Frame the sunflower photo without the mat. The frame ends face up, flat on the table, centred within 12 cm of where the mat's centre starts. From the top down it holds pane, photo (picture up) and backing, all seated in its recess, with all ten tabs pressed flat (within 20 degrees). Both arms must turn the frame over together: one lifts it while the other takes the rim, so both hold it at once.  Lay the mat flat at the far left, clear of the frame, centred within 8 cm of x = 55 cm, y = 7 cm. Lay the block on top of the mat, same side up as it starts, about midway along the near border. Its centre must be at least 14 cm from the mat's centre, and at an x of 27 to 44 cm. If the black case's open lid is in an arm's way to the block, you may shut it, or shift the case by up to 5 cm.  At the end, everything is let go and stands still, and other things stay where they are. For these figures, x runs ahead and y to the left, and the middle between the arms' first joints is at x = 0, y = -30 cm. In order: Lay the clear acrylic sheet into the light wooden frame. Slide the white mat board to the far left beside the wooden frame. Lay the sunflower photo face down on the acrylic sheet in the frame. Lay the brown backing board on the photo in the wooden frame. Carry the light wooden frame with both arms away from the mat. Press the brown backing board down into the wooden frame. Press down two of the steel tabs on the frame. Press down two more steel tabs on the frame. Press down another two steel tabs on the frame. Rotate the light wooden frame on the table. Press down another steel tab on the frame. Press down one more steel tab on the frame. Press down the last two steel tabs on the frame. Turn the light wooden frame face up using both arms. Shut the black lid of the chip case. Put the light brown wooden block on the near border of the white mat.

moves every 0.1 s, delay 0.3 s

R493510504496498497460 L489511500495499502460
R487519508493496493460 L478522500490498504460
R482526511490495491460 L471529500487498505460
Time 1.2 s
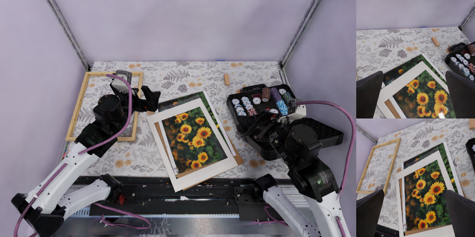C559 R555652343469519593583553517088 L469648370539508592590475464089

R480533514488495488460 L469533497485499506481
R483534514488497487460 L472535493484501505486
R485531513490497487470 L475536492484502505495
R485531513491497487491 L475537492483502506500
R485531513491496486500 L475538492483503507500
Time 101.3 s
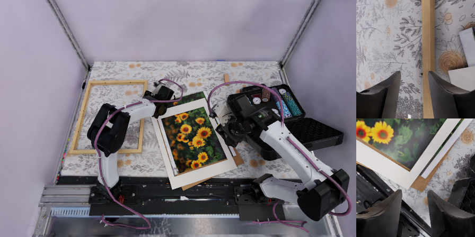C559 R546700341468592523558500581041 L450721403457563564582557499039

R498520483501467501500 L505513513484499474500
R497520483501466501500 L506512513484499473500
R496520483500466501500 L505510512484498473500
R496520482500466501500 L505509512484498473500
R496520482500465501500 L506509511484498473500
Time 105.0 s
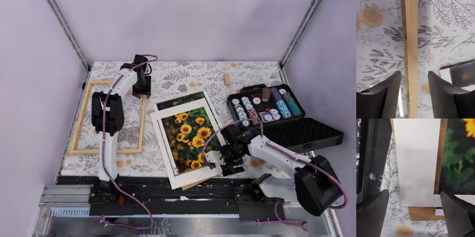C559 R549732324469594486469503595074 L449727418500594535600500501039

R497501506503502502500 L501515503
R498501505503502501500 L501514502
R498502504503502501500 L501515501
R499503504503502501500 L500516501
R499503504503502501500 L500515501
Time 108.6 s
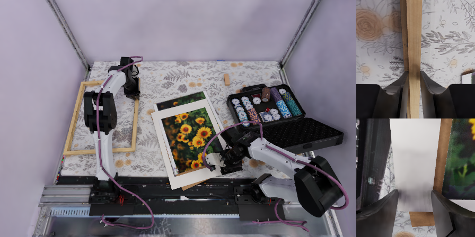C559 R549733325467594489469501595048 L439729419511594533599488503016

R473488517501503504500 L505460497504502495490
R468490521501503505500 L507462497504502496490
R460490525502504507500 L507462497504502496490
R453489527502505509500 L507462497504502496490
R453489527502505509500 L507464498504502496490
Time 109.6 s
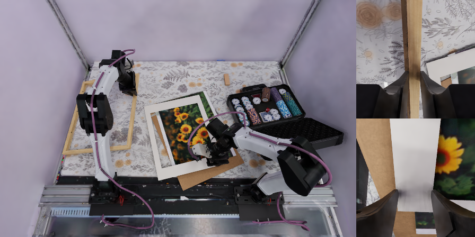C559 R532731333464592486475505597048 L439715417521592534598478500016

R449487529502504511500 L497507504
R447487530502504511500 L497507504
R446486530502504511500 L497507504
R449486528502504511500 L497507504
R447486528502504511500 L498507504
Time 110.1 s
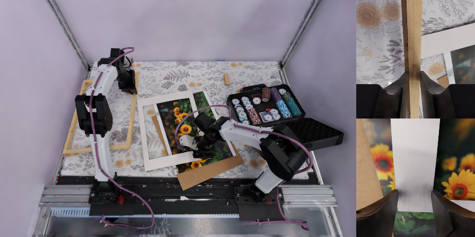C559 R518731340457590487480504598048 L439714418521591535597478500016

R447486528502504511500 L499507504
R448485527502504511500 L499506503
R447486528503504511500 L499506502
R446486528503504512500 L500504501
R444486530503504512500
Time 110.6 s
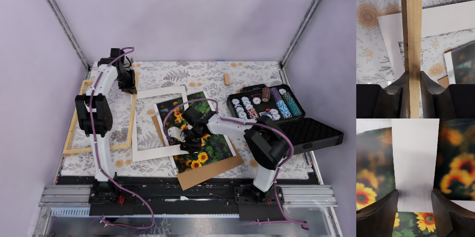C559 R503731348451587489485504599048 L439715418520591536598479500016

R453486525503503511500
R453485525503503511500
R451485525503503511500
R444485529503503511500
R452485524503503510500
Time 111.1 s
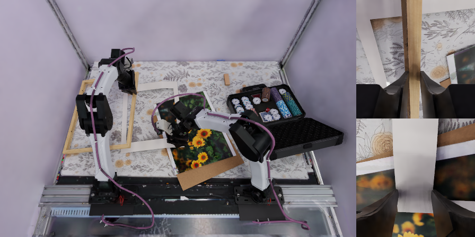C559 R489732355445583491489504599048 L438716418519592535598479501016

R453486524503503510500
R454486524503503510500
R447486529503504511500
R455486524503503510500
R459488521503502509500
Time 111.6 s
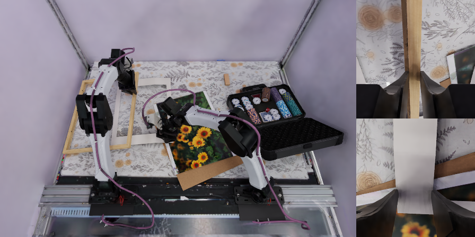C559 R475732362440580493493504600048 L438716418519592535598479501016

R461489519503502509500
R457490522503502509500
R456491523503503509500
R457490522503503509500
R461490520503503509500
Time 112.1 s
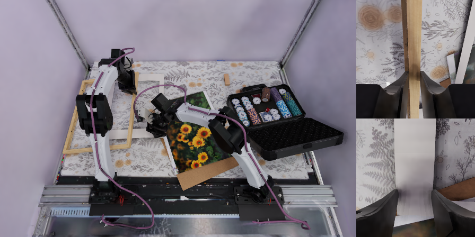C559 R463732369435576495497504600048 L438716418519592535598479501016

R468491515503502507500
R473491513503502506500
R476492511502501505500
R482492509502501504500
R484492508502501504500
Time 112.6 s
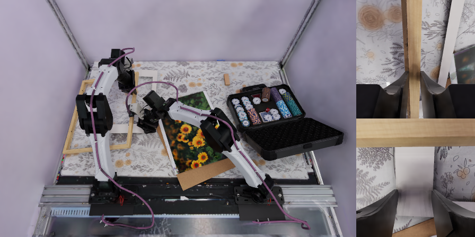C559 R451732375430571498500503600048 L438716418519592535598479501016

R486493507502501503500
R484493508502501503500
R483493508502501503500
R484494507502501503500
R486494507502501503500
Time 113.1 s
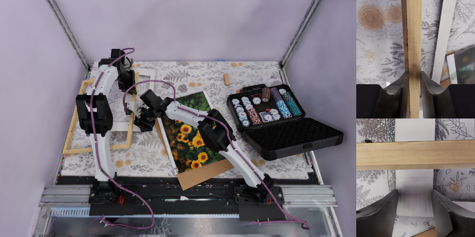C559 R447732377428570499501503600048 L438716418519592535598479501016

R488494506502501503500
R490494505503500502500
R492494504503500502500
R493494503503500502500
R493495503503500502500
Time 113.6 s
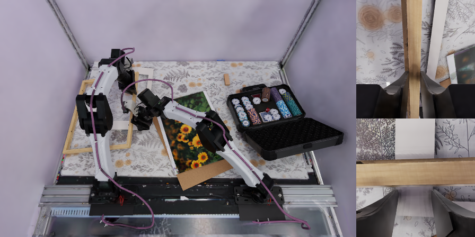C559 R444732379427569499502503600048 L438716418519592535598479501016

R493495503503500502500
R493495503503500502500
R494495503
R495495504
R497495505
R498495506
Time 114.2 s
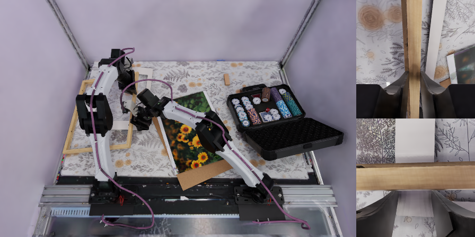C559 R443732378427568499501503600048 L438716418519592535598479501016

R499495505
R499495504
R499496504
R500496503
R500496502
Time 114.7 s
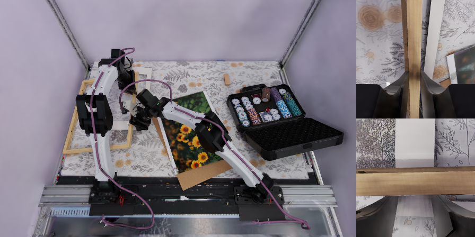C559 R443732379427568500502501600048 L438716418519592535598479501016

R500497502
R501498501
R501498501
R501498501
R501498501
R500498500
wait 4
R500498500500500500519
R500498500500500500519
R500499500500500500515
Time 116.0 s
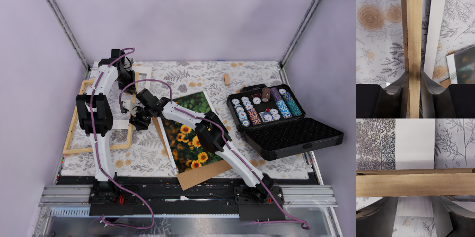C559 R442732379426568501502501600048 L438716418519592535598479501016

hold
hold
hold
hold
hold
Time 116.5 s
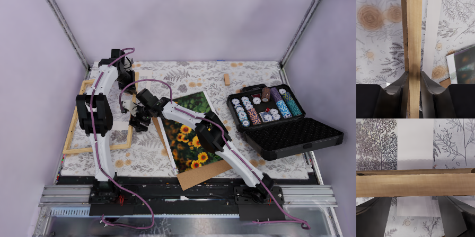C559 R442732379426567501502501600066 L439716418519592535598479501016

hold
R500495500
R500491500
R501488500
R502487499
R511486497
R519483496
R530477496
R538467496
R532466499
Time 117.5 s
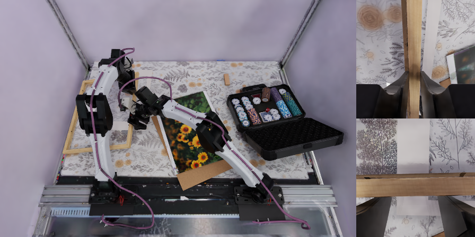C559 R442728379426567501502500600066 L439716418519592535598479501016

R533467499 L508500500
R534474496 L516500500
R539487491496504497460 L522500500
R540490493494512495460 L529500500
R539493495493519494460 L530508500500499503490
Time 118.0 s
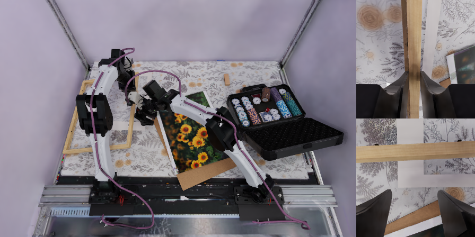C559 R455717380426568503504500600061 L439716418519592535598479500016

R537497498493524493472 L525517501500498506490
R538502500493527492477 L518531500499497511490
R539504503494529491491 L511544499499497515490
R540506504494530491500 L505546500499496516490
R541505504494530491500 L502545500499496516490
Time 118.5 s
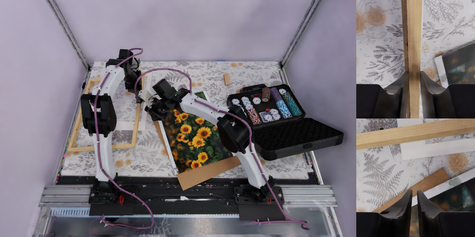C559 R466715378432573511521505598000 L448718419518591536598481497016

R542504503494530491500 L500533500498496512490
R542504503494531490500 L498525500498496509490
R545506501493531489500 L498519499498496506490
R546508498492531489500 L498517498498497506490
R548511496491531488500 L498515497498497505490
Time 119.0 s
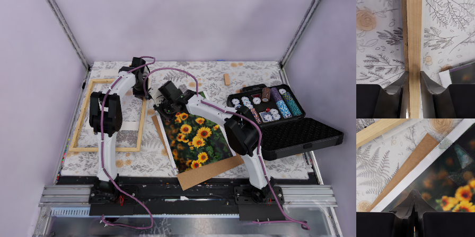C559 R478716380445580526551507586000 L450729419505593537600495498016

R550511496491531488500 L499515496498497505490
R550510496491531488500 L499514496498497504490
R551510495492531488500 L499513496498498504490
R550512494492531487500 L499512496497498503517
R549514493492531487500 L499511496497498503517
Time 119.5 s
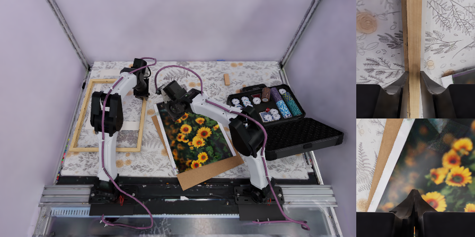C559 R489717381463586534577507564000 L450731419503593538600497498016

R547520492493523489500 L500510496497498503516
R546525492495515492500 L499509494497499503500
R545532492496509493500 L498494494497499503500
R539532495499506495500 L497479495498500502500
R524519500502503498500 L497470494
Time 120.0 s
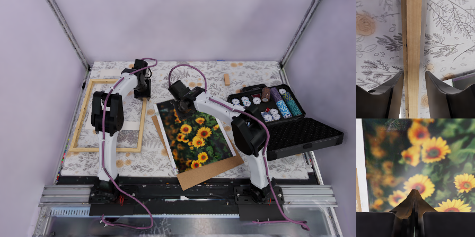C559 R502722380482592535592503539000 L450733419502593537600498500031

R514509502503502499500 L498463493
R507500503503501499500 L500465489503497496500
R506497502503500499500 L501466484506493490500
R508498499 L503467479510490485500
R509499498 L505465482515489482500
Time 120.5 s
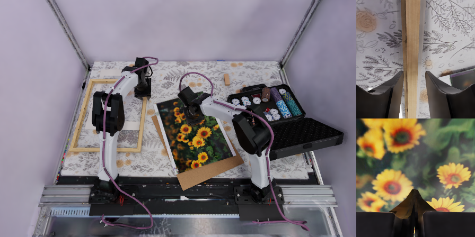C559 R510730380485593533594502535000 L450729419501593536600499501031

R509500498 L507465490519488479500
R508502499 L508468494520488478500
R506503499 L509471496520488477500
R503503499 L507472496520487477500
R501502499 L507471496521487477500
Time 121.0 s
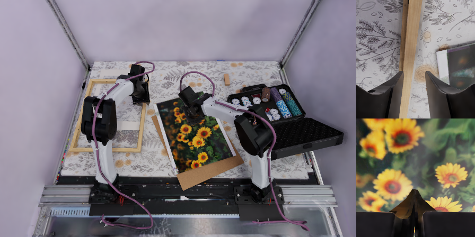C559 R511729380486592535594501535000 L452726407509590543598484513031

L507469497522487477500
L507468498522487477500
L507468498522487477500
L509474504522488477500
L511480508521488477500
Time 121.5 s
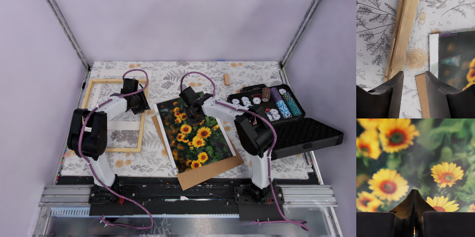C559 R512729380487593535594500535000 L454725398518579559589461524031

L512485516518492483500
L511487520514495488500
L511486522512498493500
L510493518508500496500
L508498513505501497500
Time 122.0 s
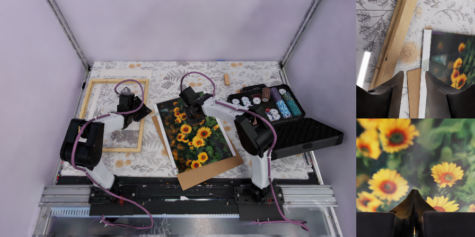C559 R512729380487593535594500535000 L456725397522565573575441529031

L507498511505501498500
L506496512505501499500
L507496512505501499500
L506495511505501499500
L504492510505501499500
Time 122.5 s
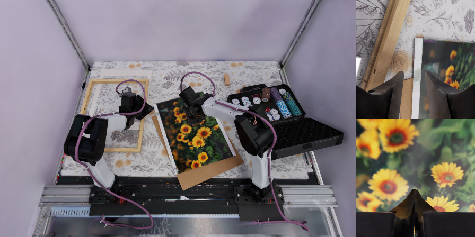C559 R512729380487593535594500535000 L459727400524562575573438528031

L502489510505501499500
L502488509505501500500
L501488509505501500500
L501488509505501500500
L501489508504501500500
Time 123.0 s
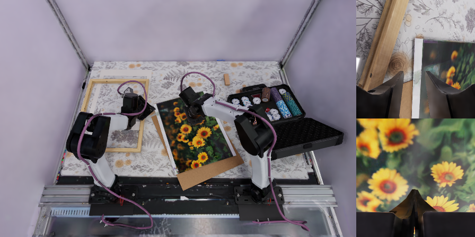C559 R512729379487593535594500535000 L460729401525562575573437528031

L501490507504501500500
L501492505
L500496503
L500498501
hold
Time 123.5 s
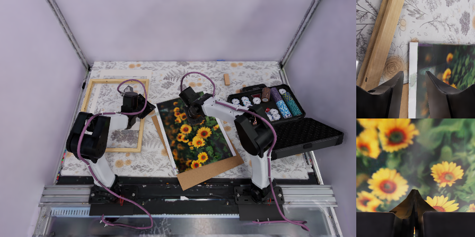C559 R512729379487593535594500535000 L460727403525559577572436525031

hold
hold
hold
R500506499
R501511499
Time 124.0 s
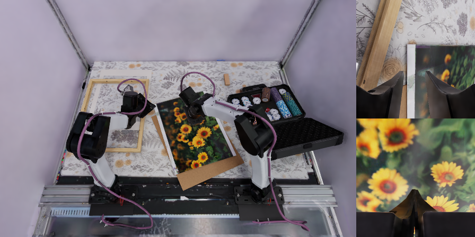C559 R512729379487593535594500535000 L460727403525558577573436524031

R501513499 L501506500
R501515498 L502513500
R502515497 L503515500
R502515496 L503518498
R502513497 L503518496
R502511496 L503516495
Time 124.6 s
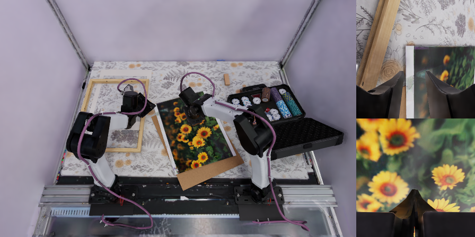C559 R512731380487592536594500535000 L460727404525557578573435523031

R504512494 L503516494
R506513492 L503517493497499500500
R508515490 L502517492496499500500
R508514490 L502518492496499500500
R509516488 L501517492496499500500
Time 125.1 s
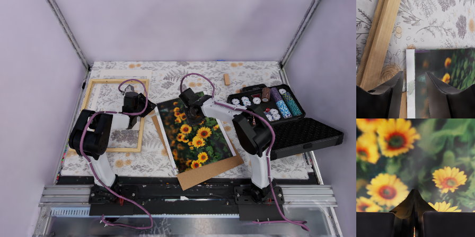C559 R512733380487592536594500535000 L461728405526556579573435522031

R510518486 L500517492496499500500
R510518486497501498500 L500516491496499500500
R511518486496501497500 L500515491496499500500
R511518486495501497500 L505515492496499500500
R511518486495501496500 L510515493495499500500
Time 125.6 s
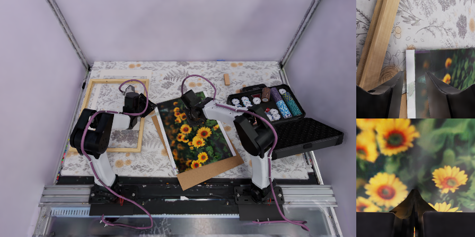C559 R512733380484591539594502535000 L461729406526555579573435522031

R511518486495500496500 L513514495495499501500
R511518486495500496500 L514510498496499500500
R511518487495501496500 L513506501497498500500
R511518487495501497500 L515504503497498499500
R511518486495501497500 L518504503497498499500
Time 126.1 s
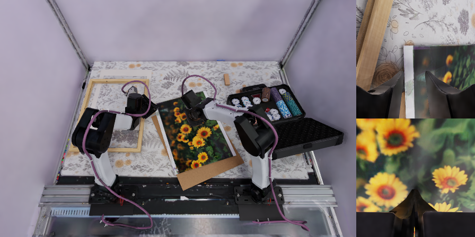C559 R512733380484591539594502535000 L465731405526557578574436522031

R511518486495500497500 L520504503497499499500
R509518485495500497500 L516498500497500498500
R509517485494500497500 L513492498496500497500
R509517485494500497500 L515487485496501497500
R510517486494500497500 L520482474497501496500
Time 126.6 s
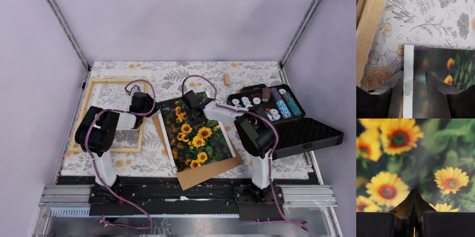C559 R513733380485590540594501534000 L467731407522557579575438524032

R509517486494500497500 L526480461498502496500
R509517485494500497500 L530483450498503496500
R509518485494500497500 L526494453496503496500
R509518485494500497500 L515502455495500498500
R509517486494500497500 L505504458495496500500
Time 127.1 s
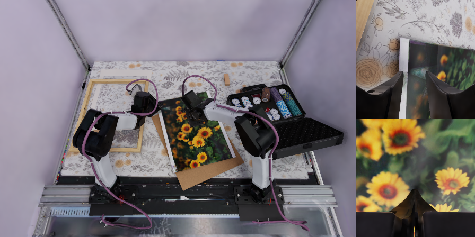C559 R513733380485590540594501534000 L476724399526555579574436520032

R509518486494500497500 L502504462495495501500
R509517486494500497500 L506500461496496500500
R509518485493500496500 L503500465497495500500
R509517485494500497500 L500504465496495501500
R509517485494500497500 L498507472496495502500
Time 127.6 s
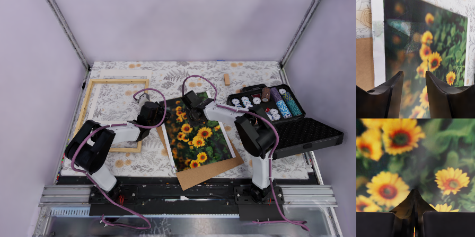C559 R513733380485590540594501534000 L482722387529556578574435519032

R509517486494500497500 L496506477496495502500
R509517486493500496500 L495507480496495502500
R509517486494500496500 L494508479496495502500
R509517486494500497500 L493507483497496502500
R509517486493500497500 L492507485497496502500
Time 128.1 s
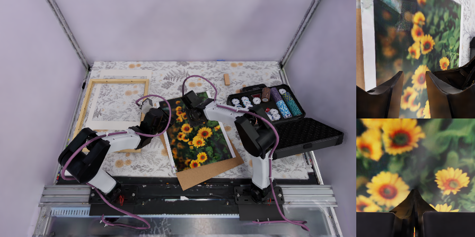C559 R513733380485590540594501534000 L485720379529556578573435520032

R509517486493500497500 L492508486497496503500
R509517486494500496500 L493508484496496503500
R508518485493500496500 L494507483496497503500
R509517485493500497500 L493507484497497502500
R509517486493500497500 L492508486497496502500
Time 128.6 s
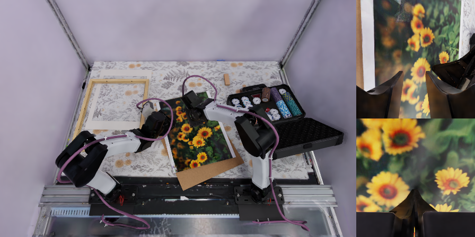C559 R513733380485590540594501534000 L487720375528555578573435520032

R509517486494500497500 L491509489497496503500
R508517485494500497500 L491509491497496503500
R509517485493500496500 L490509493497497503500
R509517486494500496500 L490508493497497502500
R509517486494500497500 L490508493497497502500
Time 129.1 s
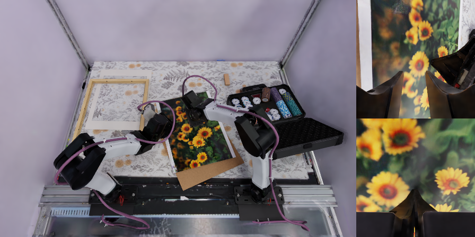C559 R513733380485590540594501534000 L488720372528556578573435520032

R509517486493500497500 L490508493497497502500
R509517486493500497500 L491507494497498502500
R509518485494500496500 L494506496498498502500
R508518485494500496500 L497503498
R509517485493500496500 L499502499
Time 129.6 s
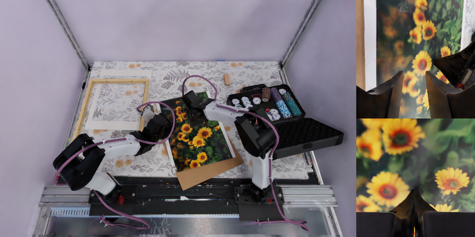C559 R513733380485590540594501534000 L486721371526557578573436523032

R509517486493500497500
R509517486493500497500
R509517486493500497500
R509517485494500496500
R508503488494500496500 L492500513500501500500
